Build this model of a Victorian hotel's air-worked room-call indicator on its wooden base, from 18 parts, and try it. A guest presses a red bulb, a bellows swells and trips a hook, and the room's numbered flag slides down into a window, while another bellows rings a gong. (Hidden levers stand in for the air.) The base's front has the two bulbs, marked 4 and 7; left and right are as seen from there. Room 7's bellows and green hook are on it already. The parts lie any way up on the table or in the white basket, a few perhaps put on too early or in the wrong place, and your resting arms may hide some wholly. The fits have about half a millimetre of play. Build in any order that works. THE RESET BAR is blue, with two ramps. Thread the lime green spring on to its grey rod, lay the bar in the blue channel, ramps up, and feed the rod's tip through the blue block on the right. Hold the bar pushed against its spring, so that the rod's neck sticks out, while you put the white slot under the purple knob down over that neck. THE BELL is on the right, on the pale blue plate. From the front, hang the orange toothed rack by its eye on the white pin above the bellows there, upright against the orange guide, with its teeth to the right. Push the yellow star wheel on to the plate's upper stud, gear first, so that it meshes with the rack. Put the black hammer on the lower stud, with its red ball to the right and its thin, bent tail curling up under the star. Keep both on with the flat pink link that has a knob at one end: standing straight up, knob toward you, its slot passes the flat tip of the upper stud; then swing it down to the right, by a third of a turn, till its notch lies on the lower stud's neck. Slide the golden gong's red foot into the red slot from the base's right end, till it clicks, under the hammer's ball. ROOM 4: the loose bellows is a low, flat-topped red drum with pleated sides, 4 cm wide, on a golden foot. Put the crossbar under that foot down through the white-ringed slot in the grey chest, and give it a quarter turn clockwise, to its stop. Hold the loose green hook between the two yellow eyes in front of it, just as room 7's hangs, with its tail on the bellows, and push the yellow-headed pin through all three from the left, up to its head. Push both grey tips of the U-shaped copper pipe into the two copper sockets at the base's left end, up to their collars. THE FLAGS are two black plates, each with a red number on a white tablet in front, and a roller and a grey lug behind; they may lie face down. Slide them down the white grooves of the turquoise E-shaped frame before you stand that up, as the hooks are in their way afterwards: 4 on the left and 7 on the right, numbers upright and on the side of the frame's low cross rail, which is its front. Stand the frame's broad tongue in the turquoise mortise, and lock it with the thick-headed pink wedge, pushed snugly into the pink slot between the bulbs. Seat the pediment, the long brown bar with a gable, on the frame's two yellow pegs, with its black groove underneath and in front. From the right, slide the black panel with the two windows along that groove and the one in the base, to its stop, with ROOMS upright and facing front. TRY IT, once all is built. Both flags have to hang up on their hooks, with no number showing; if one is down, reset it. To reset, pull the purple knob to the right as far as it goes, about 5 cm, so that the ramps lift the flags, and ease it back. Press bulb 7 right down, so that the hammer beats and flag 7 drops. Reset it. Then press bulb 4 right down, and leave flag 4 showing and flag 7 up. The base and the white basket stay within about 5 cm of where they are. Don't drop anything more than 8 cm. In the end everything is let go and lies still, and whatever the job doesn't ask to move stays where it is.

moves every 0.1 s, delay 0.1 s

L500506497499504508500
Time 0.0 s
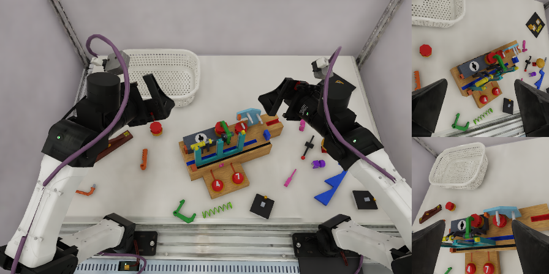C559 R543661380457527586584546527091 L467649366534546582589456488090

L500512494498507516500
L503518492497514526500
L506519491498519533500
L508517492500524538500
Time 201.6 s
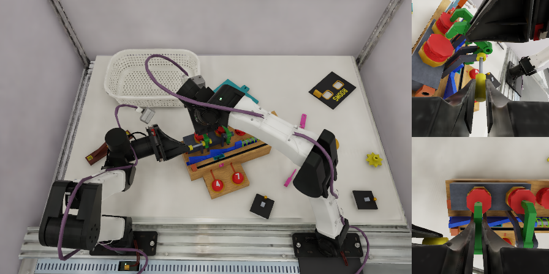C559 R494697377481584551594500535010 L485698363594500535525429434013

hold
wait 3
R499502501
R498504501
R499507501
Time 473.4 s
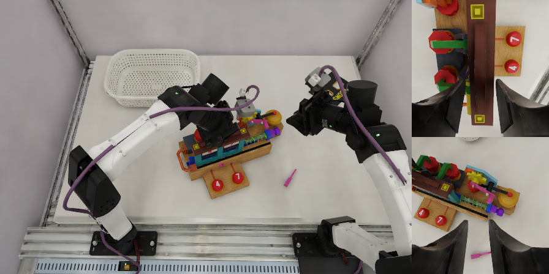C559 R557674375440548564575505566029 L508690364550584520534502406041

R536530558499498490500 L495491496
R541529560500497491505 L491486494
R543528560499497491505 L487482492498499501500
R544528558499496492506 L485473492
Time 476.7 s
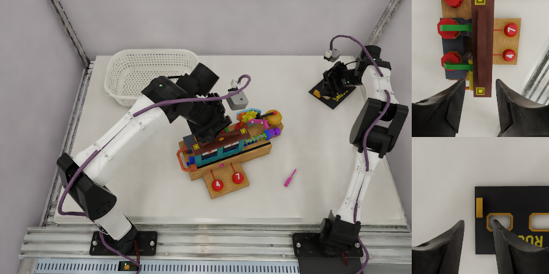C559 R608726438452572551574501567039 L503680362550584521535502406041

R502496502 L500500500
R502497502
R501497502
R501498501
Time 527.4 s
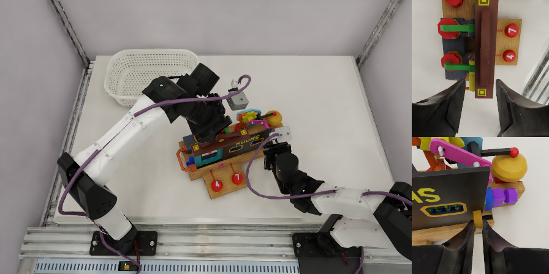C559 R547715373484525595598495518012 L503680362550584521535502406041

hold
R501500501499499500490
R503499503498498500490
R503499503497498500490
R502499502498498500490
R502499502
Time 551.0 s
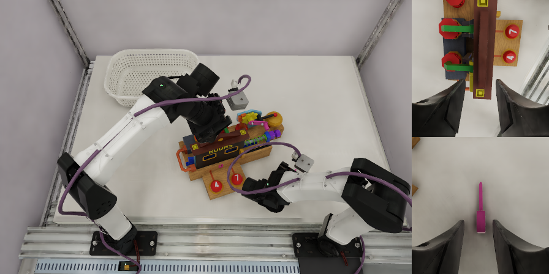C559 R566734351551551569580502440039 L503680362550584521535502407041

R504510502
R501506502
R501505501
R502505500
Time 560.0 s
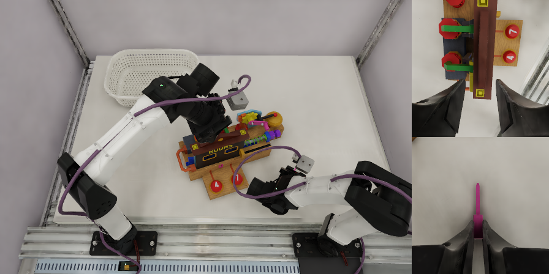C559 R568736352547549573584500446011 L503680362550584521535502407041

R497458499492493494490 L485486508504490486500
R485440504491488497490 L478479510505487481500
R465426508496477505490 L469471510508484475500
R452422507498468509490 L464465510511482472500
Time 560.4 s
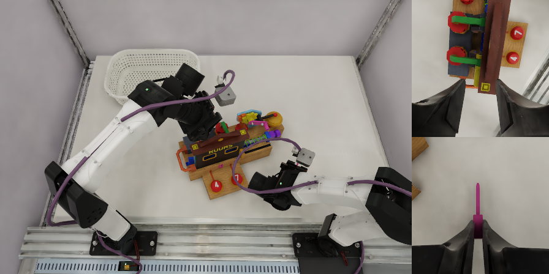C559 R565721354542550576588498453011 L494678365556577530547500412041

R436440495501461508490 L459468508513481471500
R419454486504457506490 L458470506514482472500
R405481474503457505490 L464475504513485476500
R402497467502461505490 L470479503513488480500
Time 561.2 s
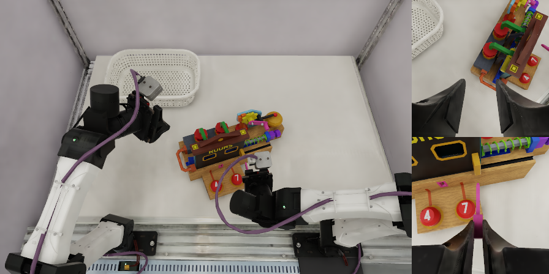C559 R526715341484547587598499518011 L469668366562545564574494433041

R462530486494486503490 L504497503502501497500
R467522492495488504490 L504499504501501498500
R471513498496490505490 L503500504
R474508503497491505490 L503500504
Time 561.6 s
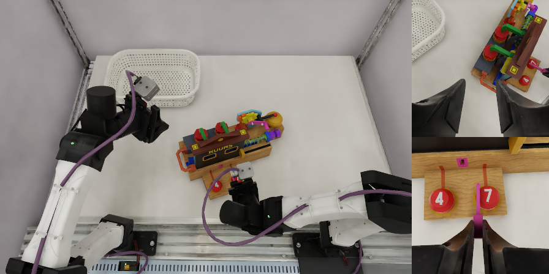C559 R520725340478549584596496527011 L470667366563544564573494432041

R479504509497493504490 L503500503
R484503513497495504490 L502501502
R486501507497495504490 L501501501
R486500501497494504490
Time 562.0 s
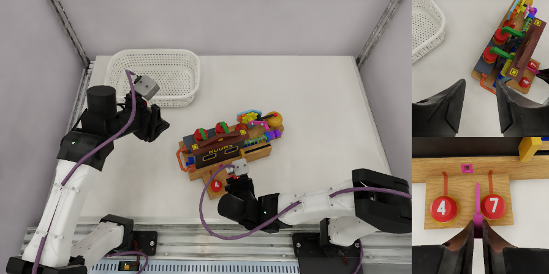C559 R519726345479549585596496527011 L470667366564543564573493432041

R486500495497494504490
R486500494497494504490
R487500494497495504490
R488501494497495504490
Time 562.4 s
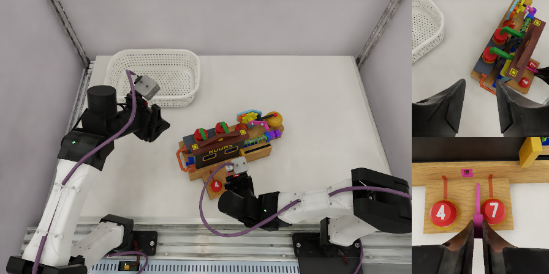C559 R518726345477549584596496529011 L470667366564543564573493432041

R489500495497496503490
R492500496498497502490
R495500497
R497499499
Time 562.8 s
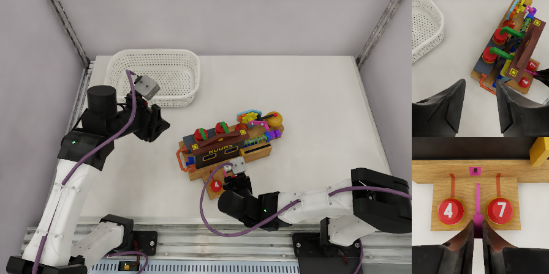C559 R516726344473550582595499532011 L470667366564543564573493432041

R498498500
R499498501
R499498501
R499498501
hold
R499498501
R499498501
R499498501
R499498501
R499498501
R499498501
R499498501
R499498501
R499498501
R499498500
hold
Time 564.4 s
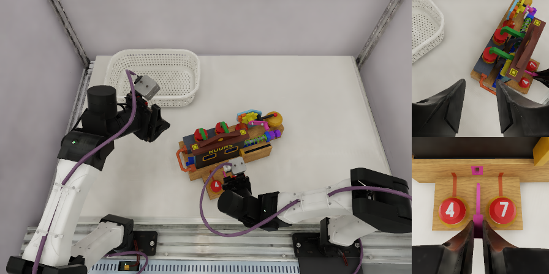C559 R515726344473551582595500532012 L470667366564543564573493432041

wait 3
R500500503501500500490
R499500506502500501490
R499500508
R498500507503499501490
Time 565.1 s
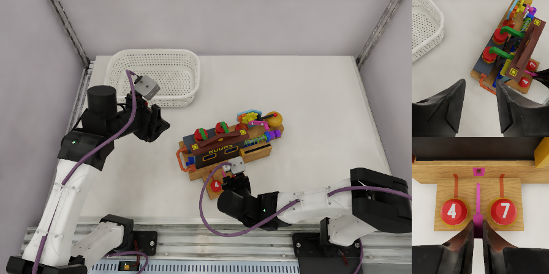C559 R514726344472550582595500533012 L470667366564543564573493432041

R500501508
R501502506
R503504504
R504505502
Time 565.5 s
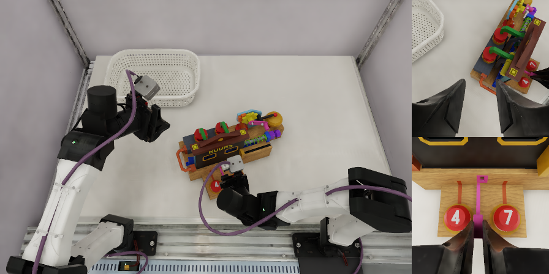C559 R513725346471548583594500533012 L470667366564543564573493432041

R505505502
R505505503
R504505505
R503505507
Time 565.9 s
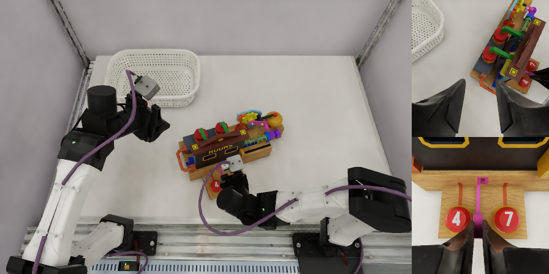C559 R513725346471547583594501533012 L470667366564543564573493432041

R502506508
R501505506
R499504506
R497504506
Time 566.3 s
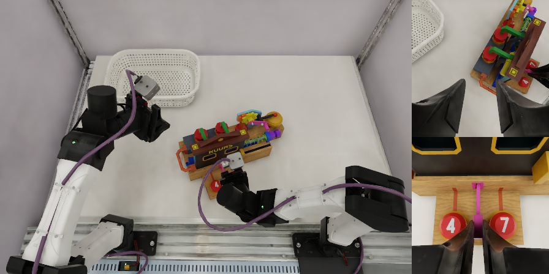C559 R514725349473547584595499532012 L470667366564543564573493432041

R497504505
R497503507
R497502508
R497501507
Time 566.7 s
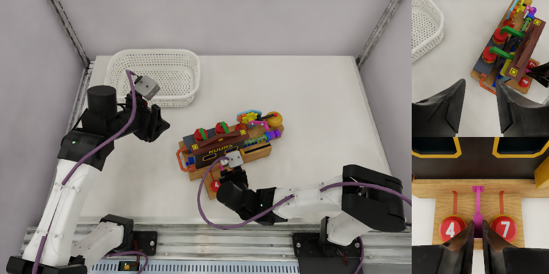C559 R513726350472547584595499532012 L470667366564543564573493432041

R496500508
R496500509
R496500508
R496499509
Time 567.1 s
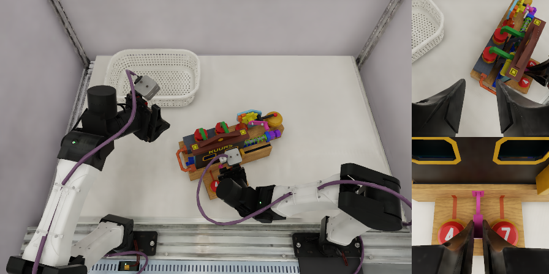C559 R512727352472548583595499532012 L470667366564543564573493432041

R496499510
R496499510
R500500500500500500490
hold
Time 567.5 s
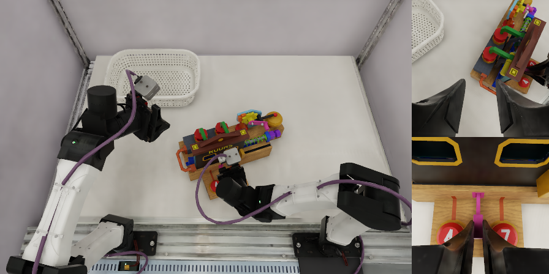C559 R512727352472548583594497534012 L470667366564543564573493432041

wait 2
R500500501500500500514
R500500501500500500507
R500500501500500500505
hold
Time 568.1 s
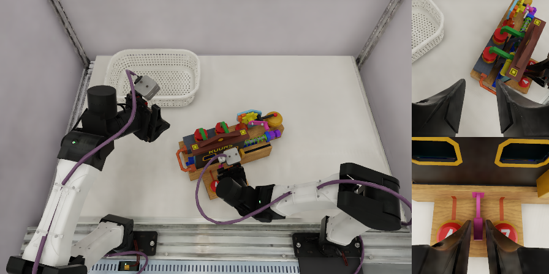C559 R512727352472548583594497534018 L470667366564543564573493432041

hold
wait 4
R499500500500500500493
R499500500500500500493
R499500500500500500495
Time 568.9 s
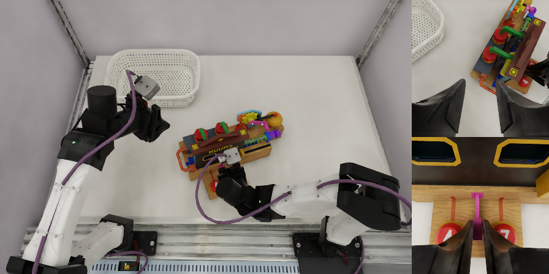C559 R513727352472548583594497533012 L470667366564543564573493432041

hold
hold
hold
R500499500500500500488
R500499500500500500488
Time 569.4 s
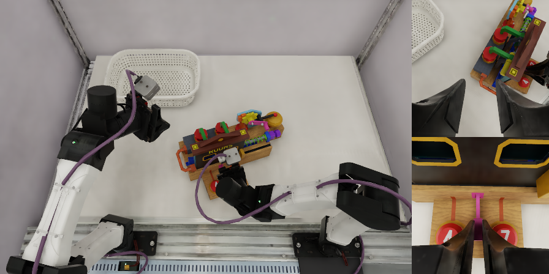C559 R512727352472548583594497533011 L470667366564543564573493432041

R500500500500500500489
R500499499500500500489
R500500499500500500489
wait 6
R500500502
R499500505
R498500507
R497500509
R497500510
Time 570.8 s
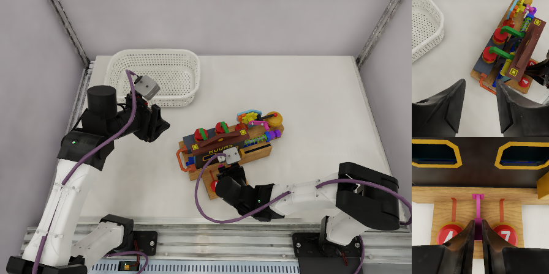C559 R512727353472548583594497533011 L470667366564543564573493432041

R496500513
R500500500500500500490
hold
hold
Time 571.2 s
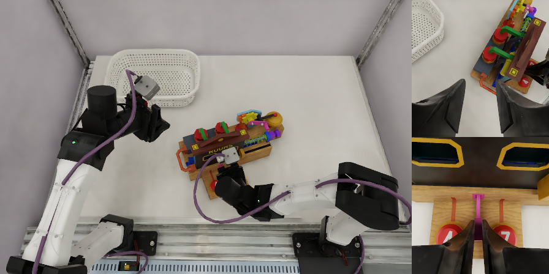C559 R512727353472548583594495534011 L470667366564543564573493432041

hold
R502500496
R503501492
R505501489
R507501487500501499490
R508502484
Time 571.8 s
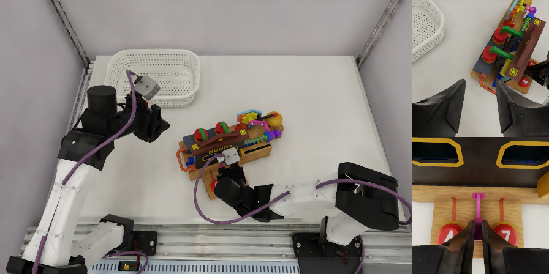C559 R512727352473547584594496533011 L470667366564543564573493432041

R509502483
R510501483
R510501483
R508501485499498502490
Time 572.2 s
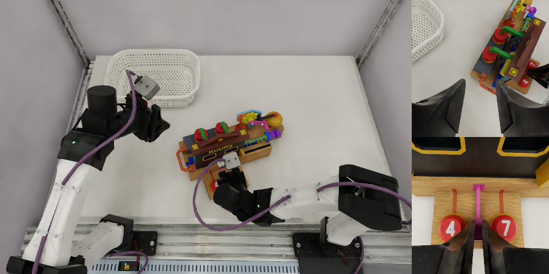C559 R513726349474547584595495532011 L470667366564543564573493432041

R506501487499498503490
R507501493499499504490
R506500498499501505490
R506500500499501504490
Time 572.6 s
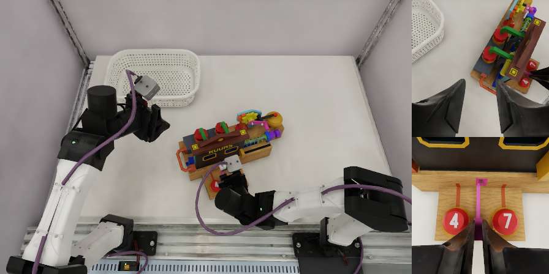C559 R513725347472547584594497533011 L470667366564543564573493432041

R506501500499501503490
R506502498
R507502498
R507502498
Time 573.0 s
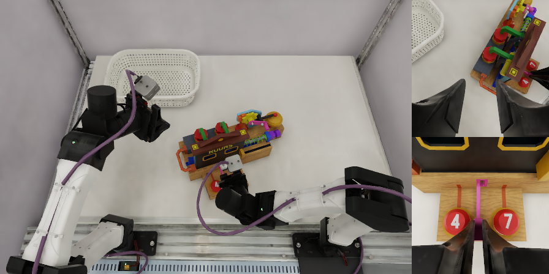C559 R513725347472546584595499532011 L470667366564543564573493432041

R507502498
R505502499
R503502499
R501502500
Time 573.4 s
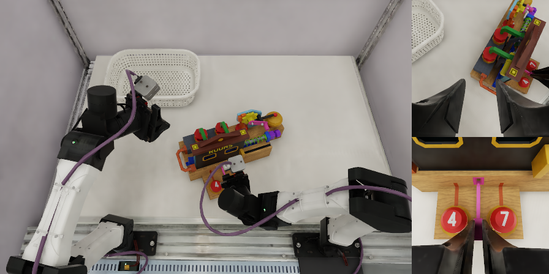C559 R514725346472546584595500532011 L470667366564543564573493432041

hold
hold
hold
hold
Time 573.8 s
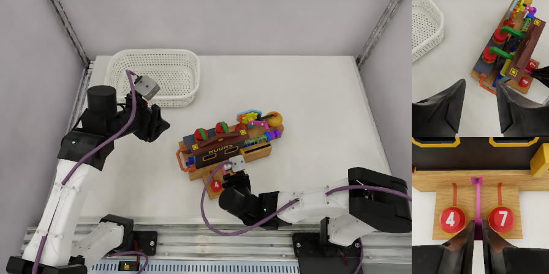C559 R515725347472546584595500532011 L470667366564543564573493432041

hold
hold
hold
R499499499
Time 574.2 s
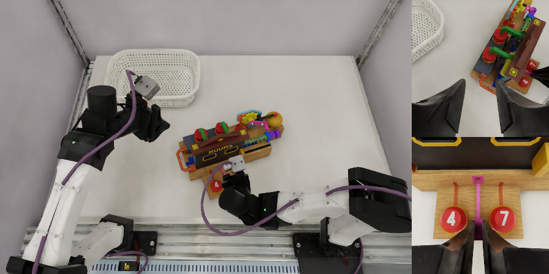C559 R514726346471547584595500532011 L470667366564543564573493432041

R499498498
R499498498
R499498498
R499498499
R499498500
R499498502
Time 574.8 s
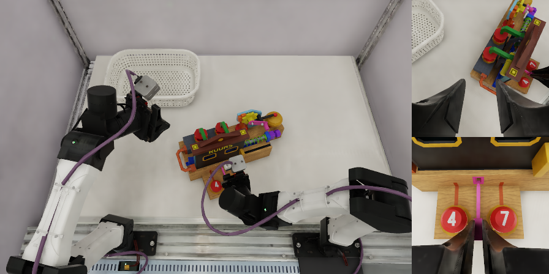C559 R514725346471547584595501532011 L470667366564543564573493432041

R498498503
R497498504
R497498505
R497498505
R496498504
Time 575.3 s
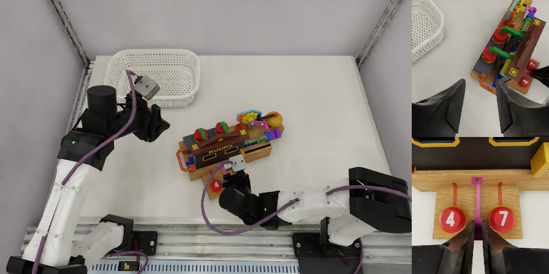C559 R515726347472547584595501531011 L470667366564543564573493432041

R496498503
R496498503
R496497503
R496497502
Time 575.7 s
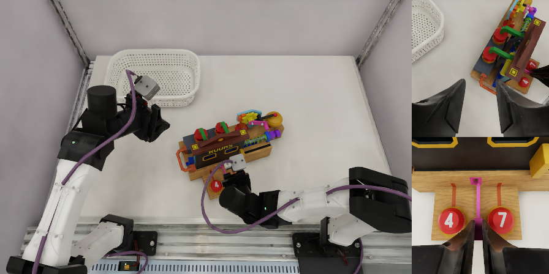C559 R515726347472547584595500532011 L470667366564543564573493432041

R495497502
R496498501
R496499501
hold
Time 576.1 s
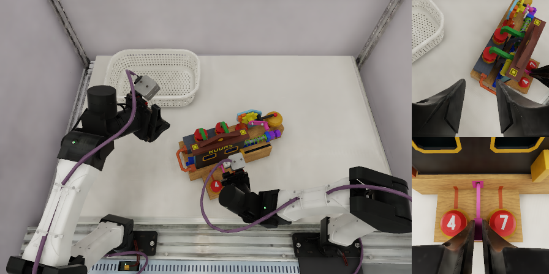C559 R514724348471546584595501532011 L470667366564543564573493432041

R500502500
hold
hold
hold
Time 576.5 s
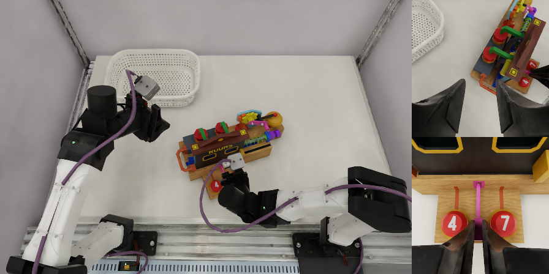C559 R514725348471546584595501532011 L470667366564543564573493432041

R500500503
R499500506
R499500505
R497500507
R496498508
R496497507
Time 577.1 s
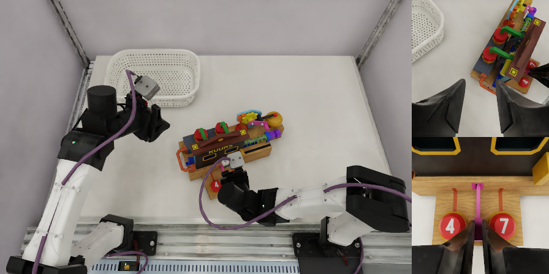C559 R513726349472548583595500532011 L470667366564543564573493432041

R497497508
R497497509
R497497508
R497497509
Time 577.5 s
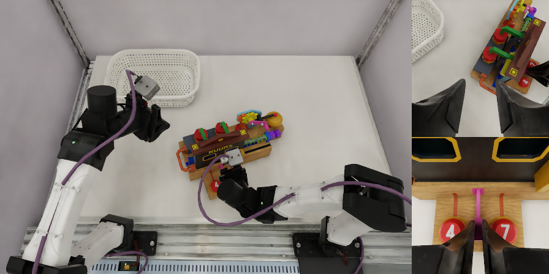C559 R513726351471548583595500532011 L470667366564543564573493432041

R497497509
R497497508
R497497509
R497497509
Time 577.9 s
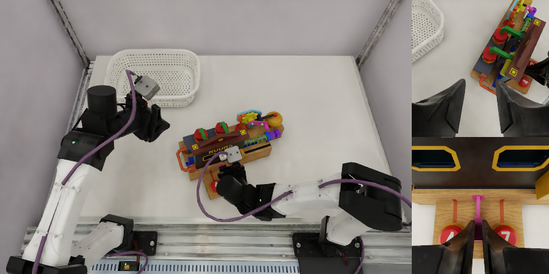C559 R512726353471548583595500533011 L470667366564543564573493432041

R498497508
R497497509
R497497509
R498497508
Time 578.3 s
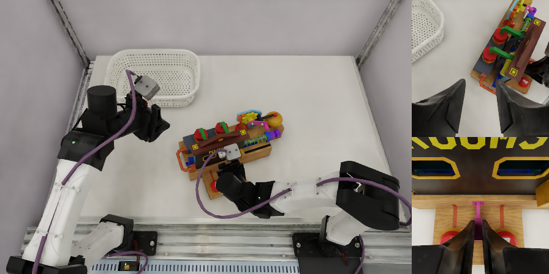C559 R511726355471548583595500533011 L470667366564543564573493432041

R498497508
R498497509
R498497509
R497497511
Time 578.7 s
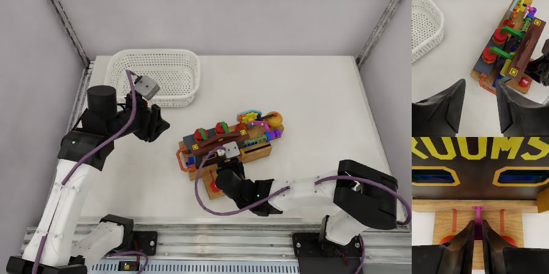C559 R511726356471548583594499533011 L470667366564543564573493432041

R500500500500500500490
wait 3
R500499501499500500490
R500499501498500499490
R500499502497500499490
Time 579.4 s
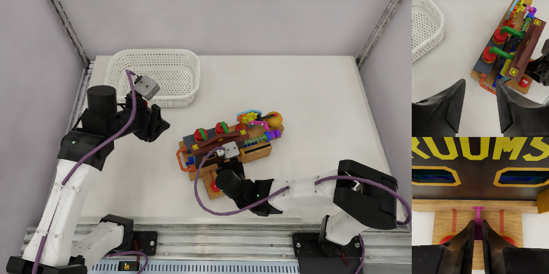C559 R511726356471548583594499534011 L470667366564543564573493432041

R499499503496500499490
R499499503496500500490
R500499502
R499500501499500502490
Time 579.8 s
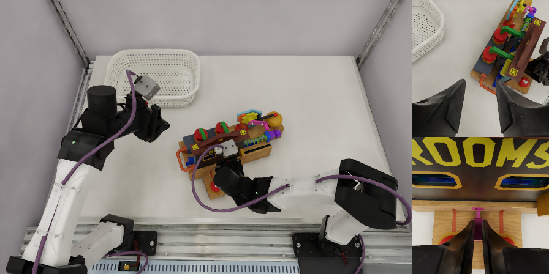C559 R511725357472551581594498534011 L470667366564543564573493432041

R499501499501500502490
R499501499502500503490
R499501500503500503490
R499502500504500503490
R499502501506500504490
R499503500506500504490
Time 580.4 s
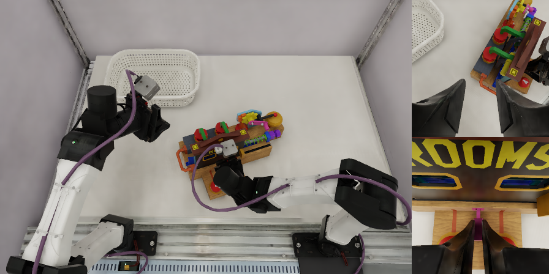C559 R511725357472550582594498534011 L470667366564543564573493432041

R499503500507500504490
R499502500506500504490
R499502500505500503490
R500502500502501502490
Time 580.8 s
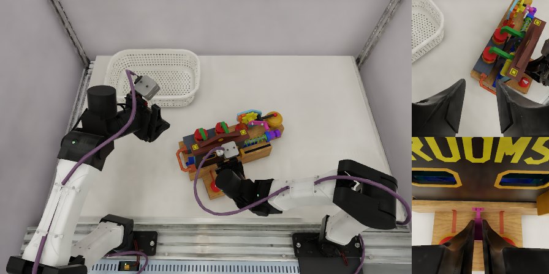C559 R511725357471547583594498534011 L470667366564543564573493432041

R500502501
R500501501500501501490
R501501500498501501490
hold
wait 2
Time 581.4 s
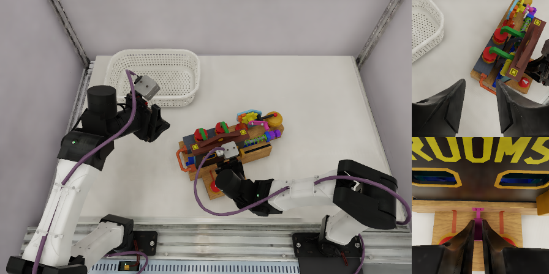C559 R511725357471547583594498534011 L470667366564543564573493432041

R500501501
R500500500500500500490
hold
hold
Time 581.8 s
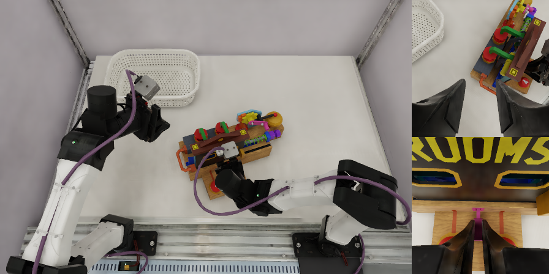C559 R511725357471547583594498534011 L470667366564543564573493432041

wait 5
R500500500499500500490
R500499500498500500490
R500499501497500499490
R500498501496500499490
R500498502495500499490
R500498502495500499490
